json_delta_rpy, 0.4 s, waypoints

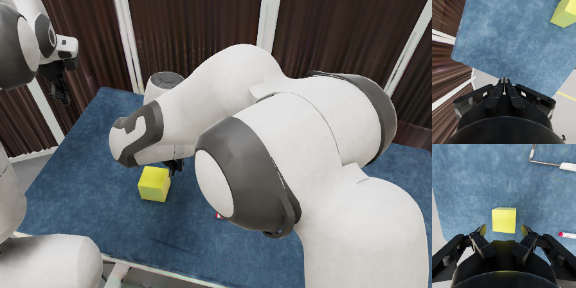R 401 225 114, -2 22 -98, 10 -97 -22, 85. L 519 553 190, 1 1 -100, -90 -44 -2, 1. Camera -99 -95 872, 63 18 -75, 28 -96 0

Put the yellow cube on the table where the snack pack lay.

{"right": {"position": {"x": 3.6, "y": 4.9, "z": -2.3}, "rotation": {"roll": 2.1, "pitch": 0.5, "yaw": 0.0}}, "left": {"position": {"x": -6.1, "y": 7.1, "z": 13.9}, "rotation": {"roll": -0.2, "pitch": 1.0, "yaw": 2.4}, "grip": 0.00}}
